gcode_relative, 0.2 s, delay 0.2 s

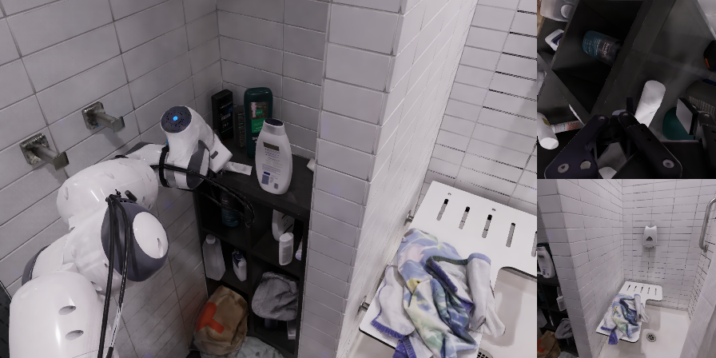R 897 -22 169, 59 -17 -79, 80 2 60, 52. Camera -93 -169 915, 78 1 -63, 1 -100 0

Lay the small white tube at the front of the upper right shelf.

G91 G1 X5.8 Y-2.1 Z-7.4 A0.1 B0.2 C0.0 S52.1
